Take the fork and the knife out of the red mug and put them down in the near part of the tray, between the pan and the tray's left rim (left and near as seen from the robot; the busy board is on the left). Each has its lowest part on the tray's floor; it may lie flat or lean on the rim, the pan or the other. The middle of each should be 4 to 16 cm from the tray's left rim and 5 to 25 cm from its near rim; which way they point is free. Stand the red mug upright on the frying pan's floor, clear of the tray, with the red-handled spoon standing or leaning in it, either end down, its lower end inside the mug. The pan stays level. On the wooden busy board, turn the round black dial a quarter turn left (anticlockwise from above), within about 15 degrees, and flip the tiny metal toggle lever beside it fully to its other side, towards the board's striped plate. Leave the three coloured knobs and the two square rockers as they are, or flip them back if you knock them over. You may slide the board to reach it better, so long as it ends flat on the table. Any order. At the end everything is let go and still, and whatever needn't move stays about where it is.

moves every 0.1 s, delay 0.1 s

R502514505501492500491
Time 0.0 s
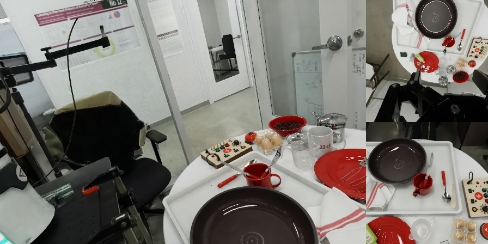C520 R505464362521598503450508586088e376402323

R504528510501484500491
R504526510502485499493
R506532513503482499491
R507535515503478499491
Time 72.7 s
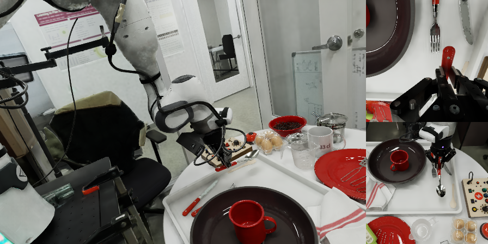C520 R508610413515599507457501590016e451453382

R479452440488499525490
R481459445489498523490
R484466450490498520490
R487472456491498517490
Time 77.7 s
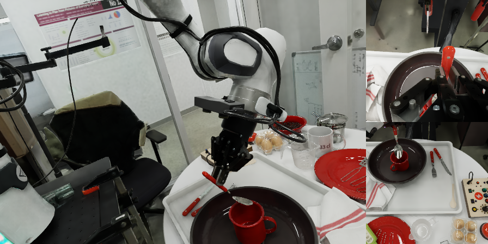C520 R495582356443577472456500590016e455439366

R506547499
R509544501
R511540503
R511536504
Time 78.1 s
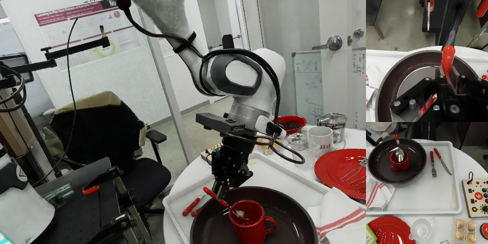C520 R494592355443577471455500589016e458445367

R510532504
R510528504
R509526504
R509525503
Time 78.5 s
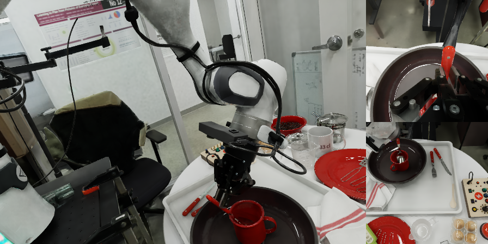C520 R494597355443576470455500589016e460450367

R509525503
R509525503
R508523503
R508520503
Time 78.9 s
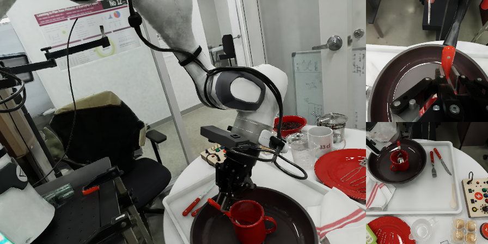C520 R494600355443576471455500589016e461452368

R508517503
R508515503
R507514503
R506513502
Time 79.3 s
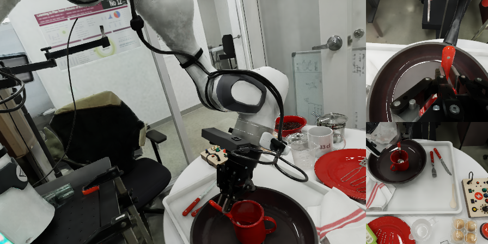C520 R495602356443577471455500589016e461454368

R504509500
R503505499
R502501499
R501499499
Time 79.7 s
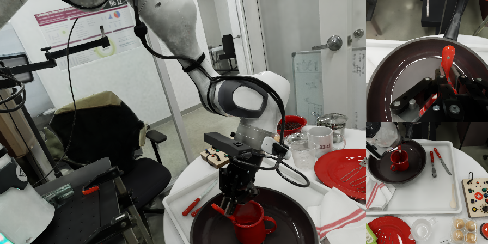C520 R496605356444578472456500590016e462456368

R501498499
R500498498
R499498498
R499499499
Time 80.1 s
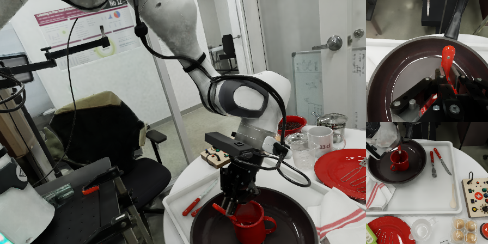C520 R497605356444578472456500590016e462456368

R498499500
R498499500
R498499500
R498499500
R498499500
R498499500
R498499500
R498499500
R498499500
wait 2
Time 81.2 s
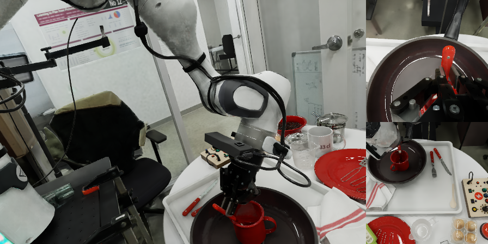C520 R496605356444578472455500590016e462456368

hold
R500499500500500500521
R500499500500500500521
R500499500500500500521
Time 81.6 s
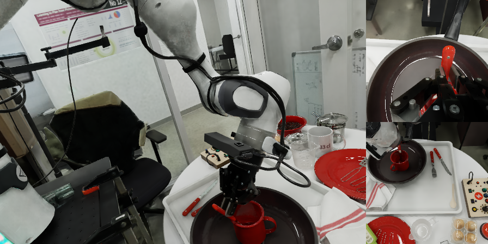C520 R496605356444578472455500590020e462456368

R500499500500500500512
hold
hold
hold
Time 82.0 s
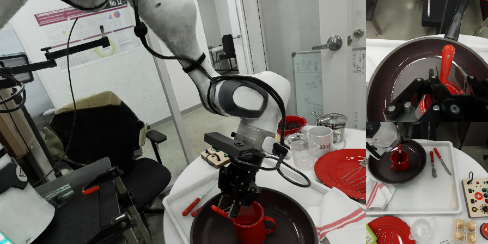C520 R496605356444578472455500590036e462456368

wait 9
R510485507
R520471513
R518473528501497498500
R514480539502494496500
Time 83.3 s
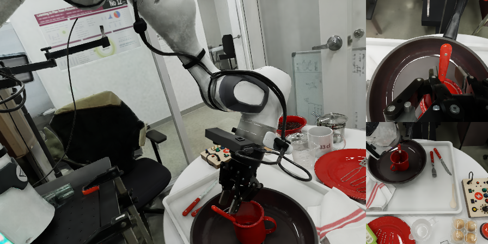C520 R499602358445579472455500589036e461454369

R505490545502492495500
R498499548503491495500
R496505548503491494500
R496508547503491493500
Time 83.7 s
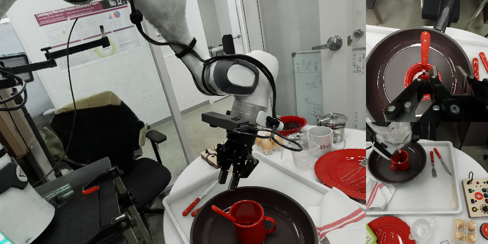C520 R501597371450582471448498585036e457451373

R498507533502494494500
R498505533503494494500
R499505535503494493500
R499504540504493493500
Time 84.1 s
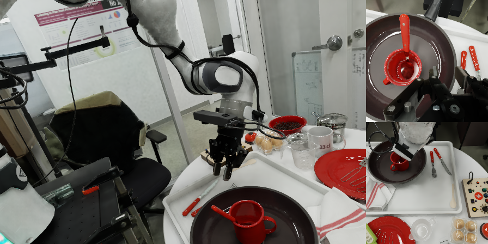C520 R499599384457585470441498580036e453450378

R499503532503495494500
R498503534503494494500
R499504537504493493500
R499505542504492493500
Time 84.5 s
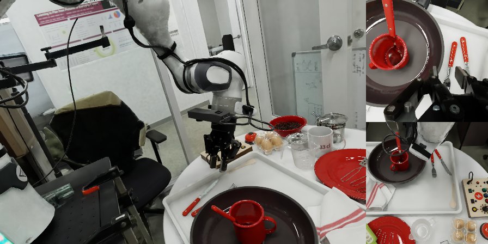C520 R498599395464589472435497576036e451450381

R499504533503494494500
R499504534503494494500
R501505537504493494500
R501505543505493494500
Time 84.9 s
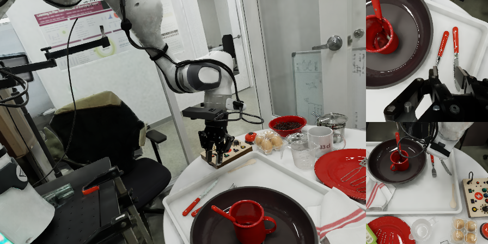C520 R496600407470592474429497571036e448449384

R502505535504494495500
R503505538504494495500
R504506541504493494500
R504507547505492493500
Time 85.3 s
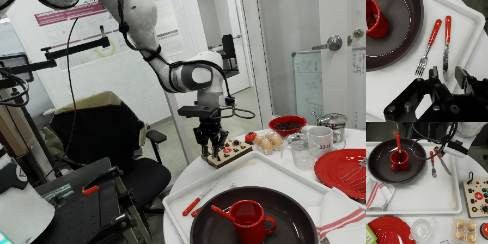C520 R495600418476594476424497565036e445449387

R505508538504494494500
R504510540504494494500e501515507
R505512542504493494500
R506514548505492494500
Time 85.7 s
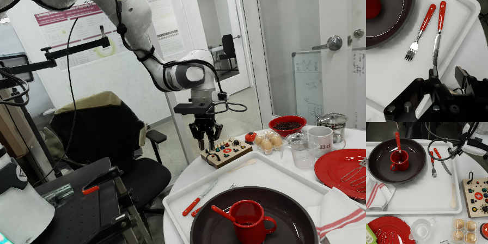C520 R493599429482596479419498559036e443450389

R506514539504495495500
R506515541505495495500
R506516544505494495500
R506516550506492494500
